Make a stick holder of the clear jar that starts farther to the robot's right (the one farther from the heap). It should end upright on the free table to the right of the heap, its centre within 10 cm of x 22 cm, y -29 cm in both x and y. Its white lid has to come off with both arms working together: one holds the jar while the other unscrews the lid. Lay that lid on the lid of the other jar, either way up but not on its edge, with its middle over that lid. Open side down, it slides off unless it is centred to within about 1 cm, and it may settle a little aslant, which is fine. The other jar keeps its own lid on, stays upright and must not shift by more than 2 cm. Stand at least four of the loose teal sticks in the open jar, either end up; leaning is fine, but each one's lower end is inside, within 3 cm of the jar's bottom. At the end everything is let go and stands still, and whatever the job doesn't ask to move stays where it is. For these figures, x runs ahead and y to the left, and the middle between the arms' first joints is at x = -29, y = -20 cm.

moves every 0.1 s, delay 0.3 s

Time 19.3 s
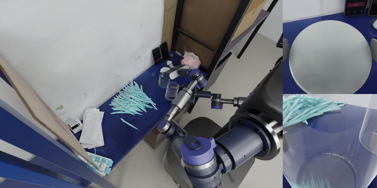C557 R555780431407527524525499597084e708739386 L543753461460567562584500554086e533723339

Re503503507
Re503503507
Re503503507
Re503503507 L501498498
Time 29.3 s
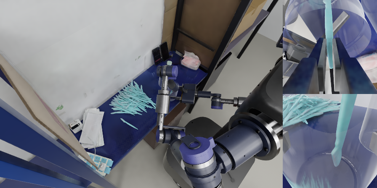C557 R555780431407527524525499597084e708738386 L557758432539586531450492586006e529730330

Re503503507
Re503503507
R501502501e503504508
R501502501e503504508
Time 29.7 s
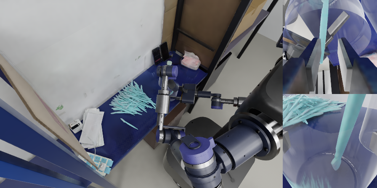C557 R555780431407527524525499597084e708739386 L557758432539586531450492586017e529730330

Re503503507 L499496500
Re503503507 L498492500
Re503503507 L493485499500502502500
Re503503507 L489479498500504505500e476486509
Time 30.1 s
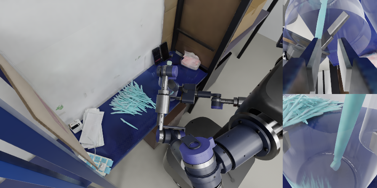C557 R555780431407527524525499597084e708739386 L557758432539586531450491586017e528730330

Re503503507 L479479497500508511500e467479513
Re503503507 L468481496500512518500
Re503503507 L461491496501516523500
Re503503507 L456500495501520527500
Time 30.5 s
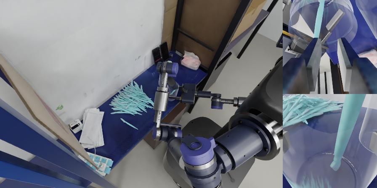C557 R555780431407527524525499597084e708739386 L554751431536589529455489588017e523726333

Re503503507 L455510494500521530500
Re503503507 L456516495500520529500
R501502500e503503507 L456523494500520529500
Re503503507 L458527494500520529500
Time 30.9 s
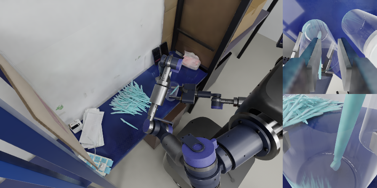C557 R555780431407527524525499597084e708739386 L537749429509597524486478596017e512717337

Re503504507 L460529493499521530500
Re503504507 L459528493500521529500
Re503504507 L463523495500518525500
Re503504508 L468521495500515522500
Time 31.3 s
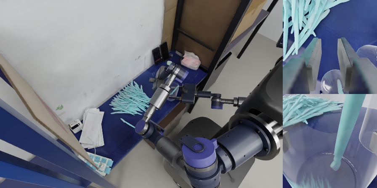C557 R555780431407527524525499597084e708738385 L519758427473593526527481594017e503715333

Re503504507 L478514496500510515500
R501502501e503504508 L487509497500506509500e497505490
Re503504508 L494504499500503504500e500504495
Re503503507 L498502499
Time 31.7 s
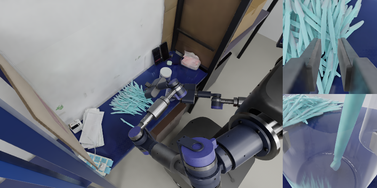C557 R555780431407527524525499597084e708738385 L504767425450579536554496584017e496716325

Re503503507
Re503503507
Re503503507
Re503503507
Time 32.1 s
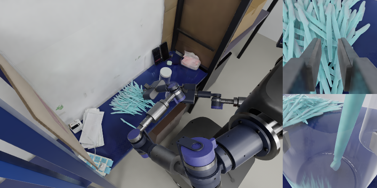C557 R555780431407527524525499597084e708739386 L502768425447575538558499582017e495717323

Re503503507
Re503503507
Re503503507 L500503501
Re503503507 L499506502500499500500
Re503503507 L496513503500497500500
Re503503507 L495519504500497500500
Re503503507 L497518503
Re503503507 L498516502500499500500
Re503503507 L499514501
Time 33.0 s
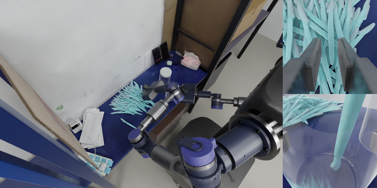C557 R555780431407527524525499597084e708739386 L500773425446576537556500583017e496717323

Re503503507 L500512500
Re503503507 L500508500
Re503503507 L500505500
Re503503507 L500502500500500500483
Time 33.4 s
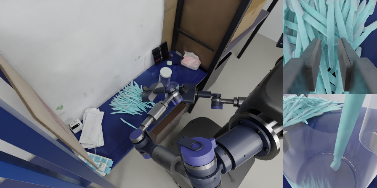C557 R555780431407527524525499597084e708739386 L499779426445576536555500584017e498719323

Re503503507 L500501500500500500483
Re503503507 L500500500500500500494
Re503503507 L500500500500499500494
Re503503507 L500500500500500500494
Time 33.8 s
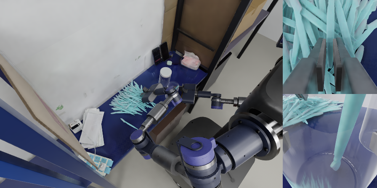C557 R555780431407527524525499597084e708739386 L499781426445576536555500584007e498719323

Re503503507
Re503503507
Re503503507
Re503503507
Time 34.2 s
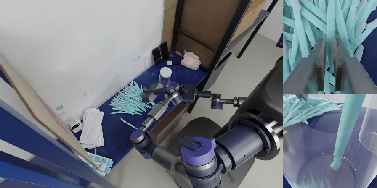C557 R555780431407527524525499597084e708739386 L500781426446576536555499584007e498719323

Re503503507
Re503503507
Re503503507
Re503503507
Re503503507 L501498500
Re503503507 L501496499
Re503503507 L504489498
Re503503507 L506482497
Re503503507 L513472498499497497494
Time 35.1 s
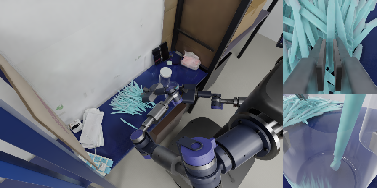C557 R555780431407527524525499597084e708739386 L500781426446576536555499584007e498719323

Re503503507 L519464499499494493494
Re503503507 L527456504499490488494
Re503503507 L534452507499487483494
Re503503507 L538449510499484480494e530488536
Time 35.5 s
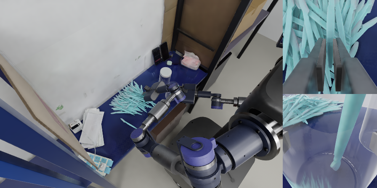C557 R555780431407527524525499597084e708739386 L504772424447578533552499586007e499718326

Re503503507 L541449512498483478494e535484539
Re503503507 L543450513498482476494
Re503503507 L542451512498481475494
Re503503507 L542452511498480474494
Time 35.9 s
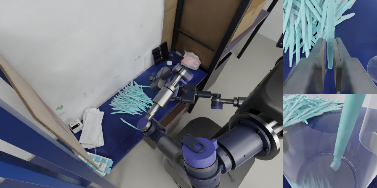C557 R555780431407527524525499597084e708739386 L516755427460589524534490594007e507714337

Re503503507 L542453511497478473494
Re503503507 L541459508497478472494e509479518
Re503503507 L542463506498478471494e503488509
Re503503507 L536478499498479473494
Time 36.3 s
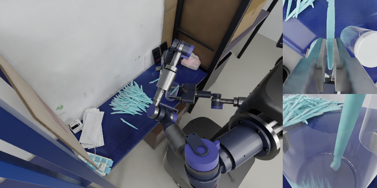C557 R555780431407527524525499597084e708739386 L536732432495599513494487599007e519704353

Re503503507 L531492494498481475494
Re503503507 L524513492498486481494
Re503503507 L515528492499490487494e495532474
Re503503507 L508539494499495493494e489527473
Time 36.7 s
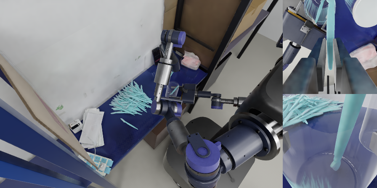C557 R555780431407527524525499597084e708739386 L552719433532594515458500591007e522702356

Re503503507 L501547496
Re503503507 L500548498
Re503503507 L500546499
Re503503507 L500540499e492513483
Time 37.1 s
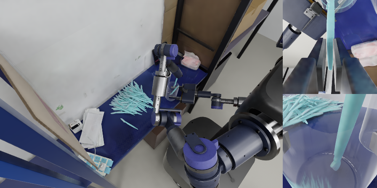C557 R555780431407527524525499597084e708739386 L558731431546587519448509585007e522714346

Re503503507 L500536499e490510484
Re503503507 L498528499
Re503503507 L499520499
Re503503507 L500513500
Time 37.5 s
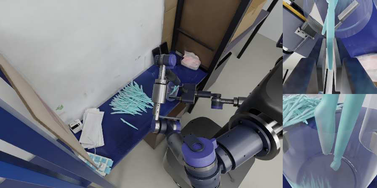C557 R555780431407527524525499597084e708739386 L559750431546587519448509585007e522721339

Re503503507 L500508500e491500496
Re503503507 L500503500e490499497
Re503503507
Re503503507
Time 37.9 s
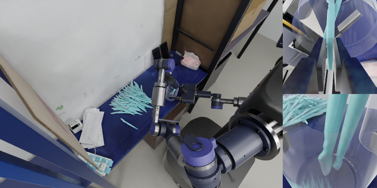C557 R555780431407527524525499597084e708739386 L559757431546587518449509585007e522723337

Re503503507
Re503503507
Re503503507
Re503503507
Re503503507
Re503503507 L500500500500499500514
Re503503507 L500500500500499500510
Re503503507
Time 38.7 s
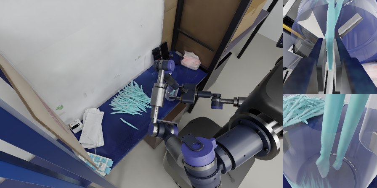C557 R555780431407527524525499597084e708739386 L559759430546587518449510585007e519723336

Re503503507
Re503503507
Re503503507
Re503503507 L499496500
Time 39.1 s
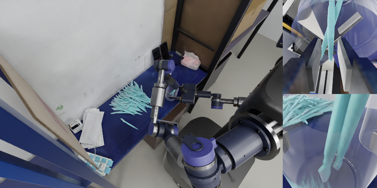C557 R555780431407527524525499597084e708739386 L559758431546587518448510585017e519722336

Re503503507 L498491500
Re503503507 L493484500500502502500
Re503503507 L488479499500504505500
Re503503507 L478479499501508511500e480477514
Re503503507 L470481500502513517500e477471516
Re503503507 L461491500502517524500
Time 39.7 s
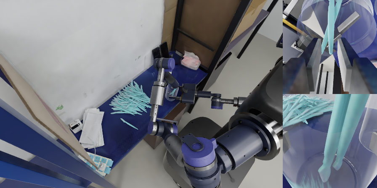C557 R555780431407527524525499597084e708739386 L557754430544588517449509586017e518720338

Re503503507 L456500499502520528500
Re503503507 L457509500502521528500
Re503503507 L457518500502521529500
Re503503507 L459523499502521529500
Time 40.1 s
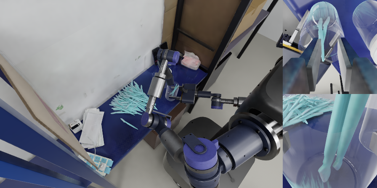C557 R555780431407527524525499597084e708739386 L543748430520597512469495595017e510710344

Re503503507 L460526499501521528500
Re503503507 L459528498501521529500
Re503503507 L461528498502521529500
Re503503507 L465525499502519525500
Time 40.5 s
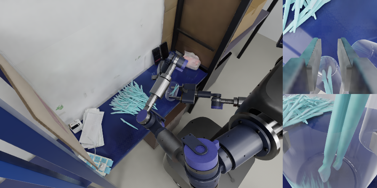C557 R555780431407527524525499597084e708739386 L525755430481597514506487599017e505706343

Re503503507 L470521499501516522500
Re503503507 L480515498501511515500e495509487
Re503503507 L489509499500506508500e498508491
Re503503507 L494504500500503504500
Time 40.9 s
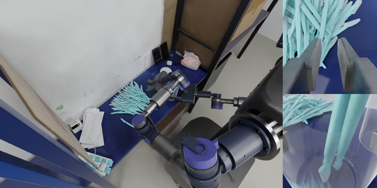C557 R555780431407527524525499597084e708739386 L509766429450582526539495592017e500708337

Re503503507 L498501500
Re503503507
Re503503507
Re503503507
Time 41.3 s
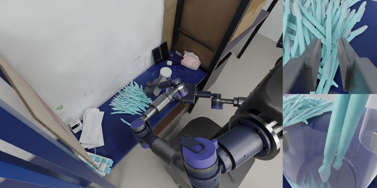C557 R555780431407527524525499597084e708739386 L505770429443576531547500588017e498710334

Re503503507
Re503503507
Re503503507
Re503503507 L499503500
Re503503507 L497506501
Re503503507 L495512502500499500500
Re503503507 L493517503
Re503503507 L494517502
Re503503507 L496515502
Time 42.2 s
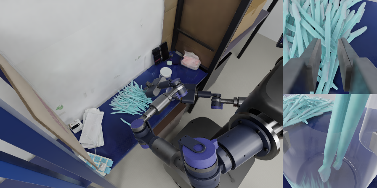C557 R555780431407527524525499597084e708739386 L504771430443576532548499588017e498711334

Re503503507 L498513501
Re503503507 L500511500
Re503503507 L501508500
Re503503507 L500505500
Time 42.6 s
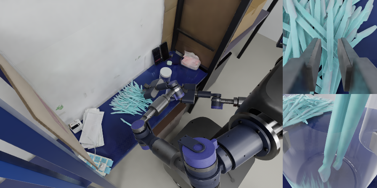C557 R555780431407527524525499597084e708739386 L501778430442576531547500588017e499712333

Re503503507 L500502500500499499483
Re503503507 L500501500500499499483
Re503503507 L500500500500500500494
Re503503507 L500500499500500500494
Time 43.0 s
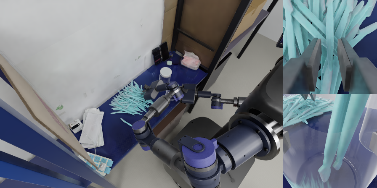C557 R555780431407527524525499597084e708739386 L501781430442576531547500588012e500713333

Re503503507 L500500500500500500494
Re503503507
Re503503507
Re503503507
Re503503507
Re503503507
R501502500e503503507
Re503503507
R501502501e503504507
Re503504507 L500498499
Re503503507 L501496499
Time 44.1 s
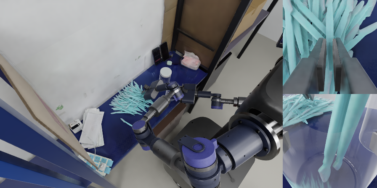C557 R555780431407527524525499597084e708739386 L501781431442576531547500588006e500713333

Re503503507 L504488498
Re503503507 L507480497
Re503503507 L515469497500496496494
Re503503506 L522460499500494492494
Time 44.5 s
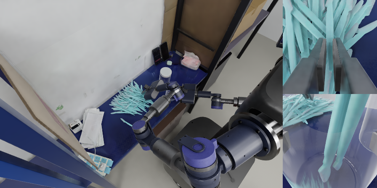C557 R555780431407527524525499597084e708739386 L502780430443576531547500588006e500712333

Re503503506 L530452503501490487494
Re503503507 L535449505501486483494e520492523
Re503503506 L541446508502485480494e525490526
Re503503506 L543447508502484478494
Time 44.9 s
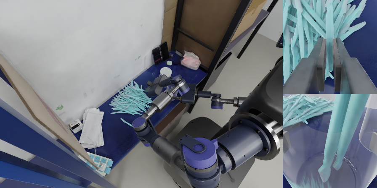C557 R555780431407527524525499597084e708739386 L509766428447581526540496591006e501710337

Re503503506 L545448506501482477494
Re503503507 L546449505501481475494
Re503503507 L548450505502481473494
Re503503507 L548453503502479472494
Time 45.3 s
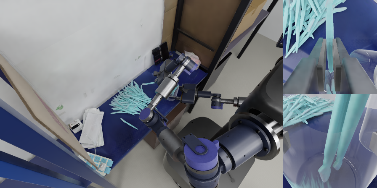C557 R555780431407527524525499597084e708739386 L526744431469593519513485598006e510704347

Re503503507 L544465501501480472494
Re503503506 L538476499501480473494e505507498
Re503503507 L525499498501484479494e497518487
Re503503507 L515519497501489484494
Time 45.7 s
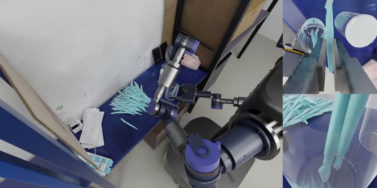C557 R555780431407527524525499597084e708739386 L546724433504598518475484595006e519701355

R501502500e503503507 L508535497500493490494
Re503503507 L503545498500497496494
Re503503507 L501548498
Re503503507 L500549499e494519479
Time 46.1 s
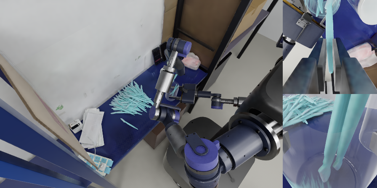C557 R555780431407527524525499597084e708739386 L557725432528593523452493587006e521708350

Re503503507 L500545499e492515481
Re503503507 L499539498
Re503503507 L499530499
Re503503507 L499523499
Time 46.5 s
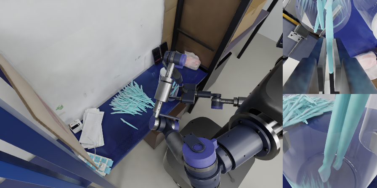C557 R555780431407527524525499597084e708739386 L557745433530592524450494586006e520718342

Re503503507 L500514499
R501502500e503503507 L500508500e492499497
Re503503507 L500504500e491497499
Re503504507
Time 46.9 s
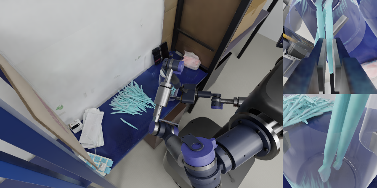C557 R555780431407527524525499597084e708739386 L557756432530592523450494586006e520722337

Re503504508
Re503504508
Re503504507
Re503504508
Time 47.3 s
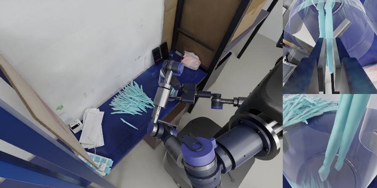C557 R555780431407527524525499597084e708738385 L557759431530593523450495587006e518722336

R501502501e503504508
Re503504508
Re503503507 L500500501500500500514
Re503503507 L500500500500500500511
Re503503507
Re503503507
Re503503507
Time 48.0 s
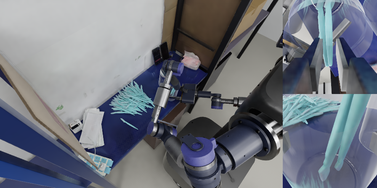C557 R555780431407527524525499597084e708739386 L557759432530593523450495586016e518722336

Re503503507
Re503503507 L499495500
Re503503507 L498490499
Re503503507 L494483496500502503500
Re503503507 L489478492500504506500
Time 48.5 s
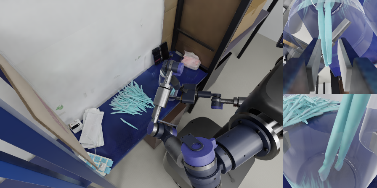C557 R555780431407527524525499597084e708739386 L557758432530593523450495586017e518721336

Re503503507 L478480486499509512500
Re503503507 L470483480498513518500
Re503503507 L464497476498517525500
R501502500e503503507 L461510474498520529500
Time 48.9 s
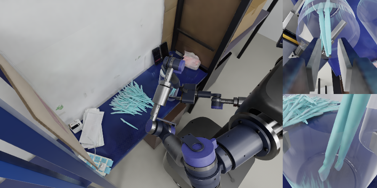C557 R555780431407527524525499597084e708739386 L553751429524595521455492589017e515718338

Re503503507 L462523475497521530500
Re503503507 L463534477497521530500
Re503503507 L465539476497521530500
Re503503507 L466541476497521530500
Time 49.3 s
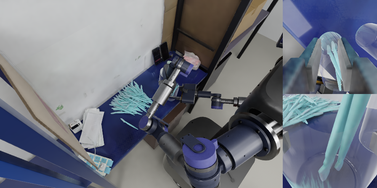C557 R555780431407527524525499597084e708739386 L538751419491598515486483598017e508713338

R501502501e503503507 L470536480498518527500
Re503503507 L473531483498516523500
Re503503507 L482522487498512516500e496509485
Re503503507 L489514491499507510500e499508489
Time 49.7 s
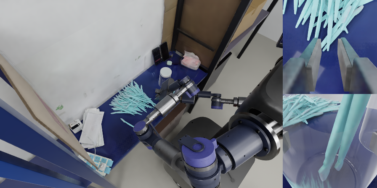C557 R555780431407527524525499597084e708739386 L523767409454587520523490597017e502715332

Re503503506 L496507496499503504500
Re503503507 L499501499
Re503503507
Re503503506
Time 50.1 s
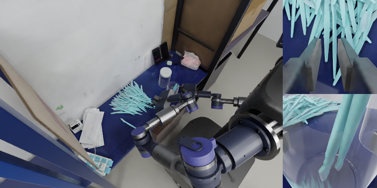C557 R555780431407527524525499597084e708739386 L517776404440576526538499592017e499718326

Re503503507
Re503503506
Re503503507
Re503503507
Re503503507 L499504500
Re503503507 L497507501
Re503503507 L494512501
Re503503507 L493517501
Re503503507 L494518500501499500500
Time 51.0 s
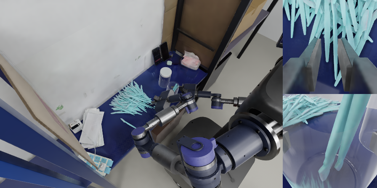C557 R555780431407527524525499597084e708739386 L517776404440576526539500592017e499718326

Re503503507 L496516500
Re503503507 L498513500
Re503503507 L500511500
Re503503507 L500508500
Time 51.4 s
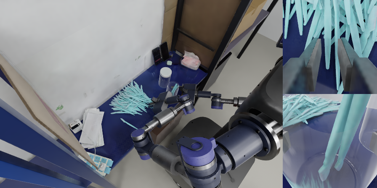C557 R555780431407527524525499597084e708739386 L514783405440576526539499592017e499719324

Re503503507 L500505500
Re503503507 L500502500500500500483
Re503503507 L500500500500500500483
Re503503507 L500500500500500500493
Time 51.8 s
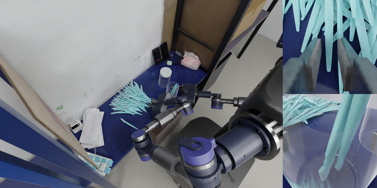C557 R555780431407527524525499597084e708739386 L513787405440576526538499592017e499720323

Re503503507 L500500500500500500493
Re503503507 L500500500500500500493
Re503503507
Re503503507
Re503503507
Re503503507
Re503503507
Re503503507
Re503503507
Re503503507
Re503503507 L502500499
Re503503507 L504500498
Re503503507 L509499496
Re503503507 L513498494
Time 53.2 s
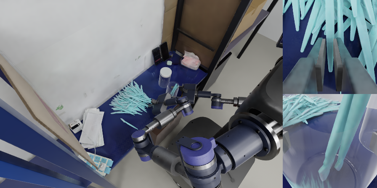C557 R555780431407527524525499597084e708739386 L513787405440576526538499592008e500720323

Re503503507 L514493494
Re503503507 L515489494
Re503503507 L516478497500499498493
Re503503507 L516469500500498496493
